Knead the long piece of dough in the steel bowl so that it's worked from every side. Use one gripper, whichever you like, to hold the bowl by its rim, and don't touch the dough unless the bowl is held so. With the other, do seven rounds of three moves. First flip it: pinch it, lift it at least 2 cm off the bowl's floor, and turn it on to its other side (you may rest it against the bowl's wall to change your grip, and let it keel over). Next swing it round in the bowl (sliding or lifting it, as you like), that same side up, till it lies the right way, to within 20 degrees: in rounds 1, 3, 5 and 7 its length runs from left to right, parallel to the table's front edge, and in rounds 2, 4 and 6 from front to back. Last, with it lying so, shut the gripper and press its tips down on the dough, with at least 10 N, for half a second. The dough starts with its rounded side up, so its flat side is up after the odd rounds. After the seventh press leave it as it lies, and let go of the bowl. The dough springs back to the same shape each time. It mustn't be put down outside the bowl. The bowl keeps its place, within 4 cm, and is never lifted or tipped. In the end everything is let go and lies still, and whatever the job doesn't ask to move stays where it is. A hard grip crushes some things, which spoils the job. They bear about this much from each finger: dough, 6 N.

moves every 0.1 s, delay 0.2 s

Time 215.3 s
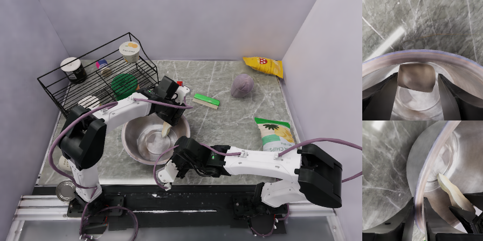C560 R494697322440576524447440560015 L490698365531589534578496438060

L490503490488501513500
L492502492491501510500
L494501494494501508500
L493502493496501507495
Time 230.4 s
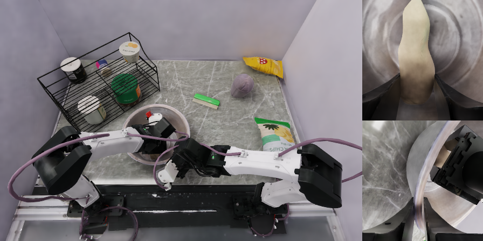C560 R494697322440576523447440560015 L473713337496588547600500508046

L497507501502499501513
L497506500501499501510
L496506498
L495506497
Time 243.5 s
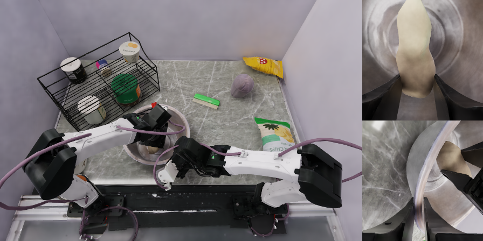C560 R494697322440576523447440560015 L475701339512589545598497479045

L528456538534515486500
L529453539535515484500
L530451539535515483500
L528452538535515481500
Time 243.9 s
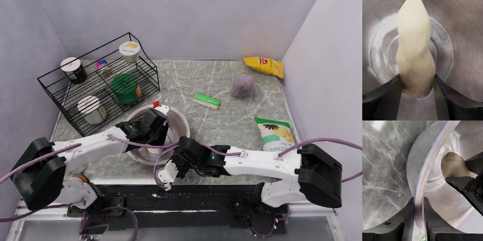C560 R494697322440576523447440560015 L478699344526576559593496464045

L527453536535516480500
L522457535534516480500
L521458534533516481500
L521459532530514482500
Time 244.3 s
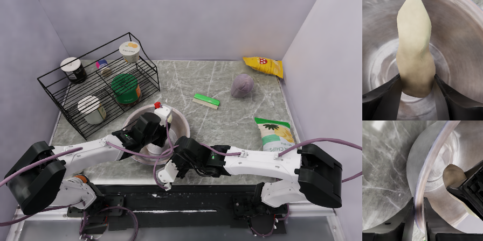C560 R494697322440576523447440560015 L481699349541560568587496451045

L521463530526512485500
L518470525521509488500
L515476522517508490500
L511478518514505492500
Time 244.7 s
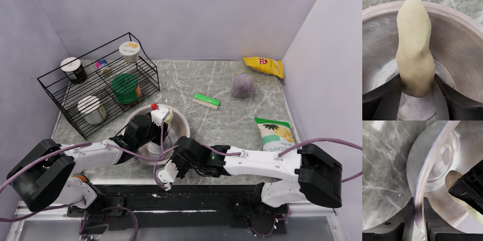C560 R494697322440576523447440560015 L483699353553546571581497441045

L509480517511504493500
L508477515510502493500
L509475515510502493500
L508474514510501494500
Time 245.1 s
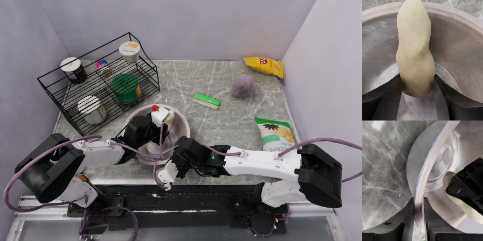C560 R494697322440576523447440560015 L483701355556544570579497438045

L508474513510501494500
L508475513509501494500
L508475513509501494500
L507476513509501494500
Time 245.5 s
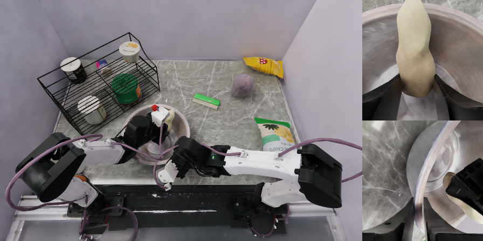C560 R494697322440576523447440560015 L483700355557543570578498438045

L506479511508500495500
L506481510507500495500
L506485508505500496500
L506491507504500497500
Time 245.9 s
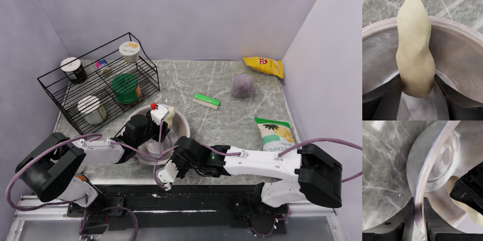C560 R494697322440576523447440560015 L484697357559537572578498437045

L506496507503500498500
L506504507
L506508507
L506511507
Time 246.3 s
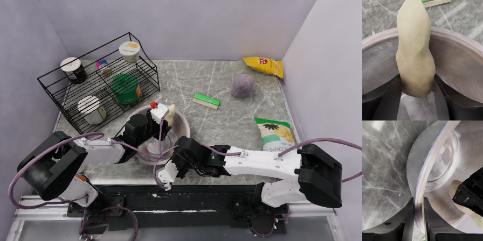C560 R494697322440576523447440560015 L485696358560534573578499437045

L506511507
L505507506
L504505504
L504503503
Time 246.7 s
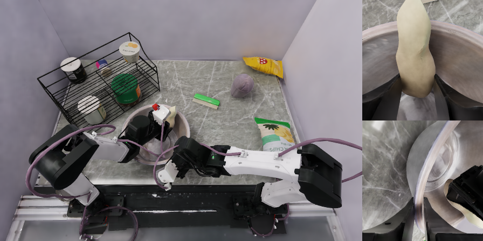C560 R494697322440576523447440560015 L486702360559534573578499437045

L503505503500500499500
L502507502
L501508500
L501507500499500501500
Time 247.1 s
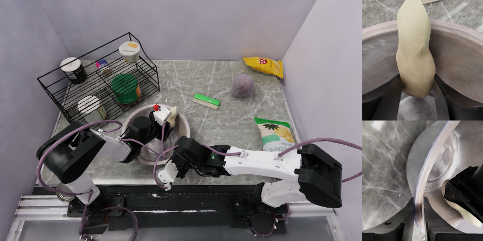C560 R494697322440576523447440560015 L487703361560533573578499437045

L501505500
L501504500
L501503500
L501502500499500500516
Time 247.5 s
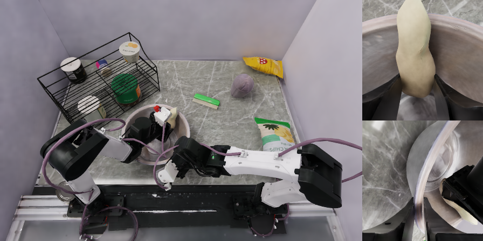C560 R494697322440576523447440560015 L487705361560534573578499437045

L501501500499500500516
L501501500499500500512
L500505499
L498507497497499502500
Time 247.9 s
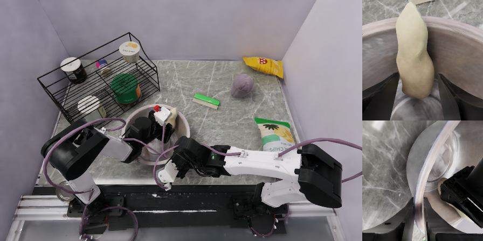C560 R494697322440576523447440560015 L488703361560532573577499437061

L498508497497500502500
L498508497497499502500
L498508497497499502500
L498507497497499502500
L499506498
L499504498
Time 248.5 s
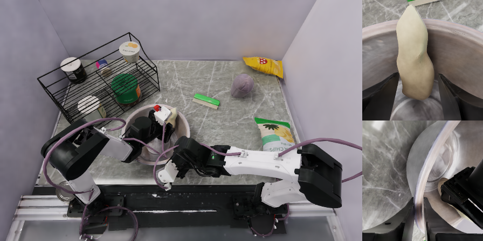C560 R494697322440576523447440560015 L487704361560533573577499437061

L500502499
hold
hold
hold
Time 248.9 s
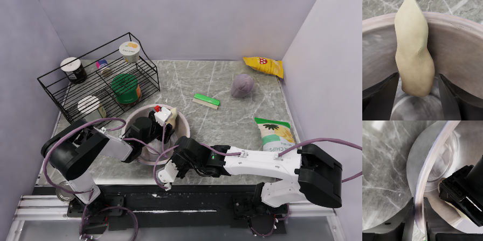C560 R494697322440576523447440560015 L487705361559535573578499437061

L499502499498500501500
L498506497497500502500
L497508496493500504500
L497509495491500506500
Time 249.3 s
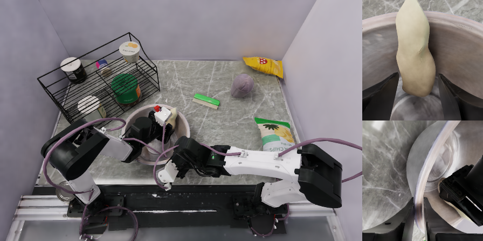C560 R494697322440576523447440560015 L487706361559536572578499437061

L496508494488500509500
L494505492486500511500
L493501490484500513500
L492498489482501515500
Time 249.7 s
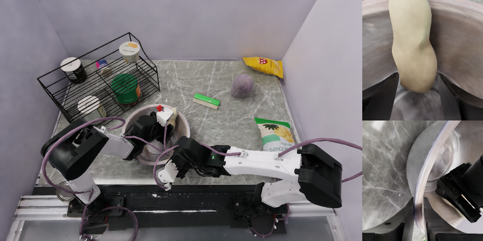C560 R494697322440576523447440560015 L486710360555548568578499438061

L492498488479501517500
L490500486477501518500
L489502484476501520500
L488504482475501521500
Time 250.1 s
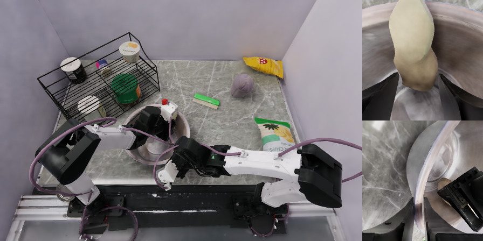C560 R494697322440576523447440560015 L486707361548564559578498438061

L488508482473501522500
L487512480472501523500
L487512481472501523500
L487509481473501522500
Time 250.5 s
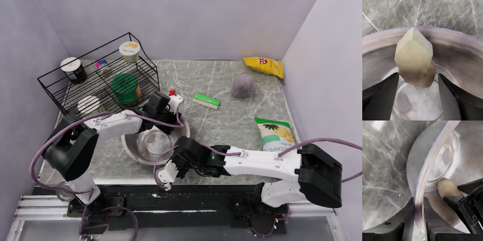C560 R494697322440576523447440560015 L487704362537581546579499438061

L489507484476501519500
L490505485478501517500
L490505485482501515500
L492504487484501513500
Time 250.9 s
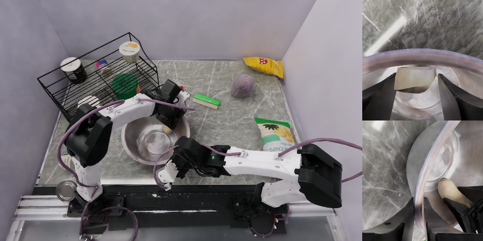C560 R494697322440576523447440560015 L488704363524593529579499438061

L493503488488501510500
L495502490491501507500
L496503492494501504500
L496503493496501503500
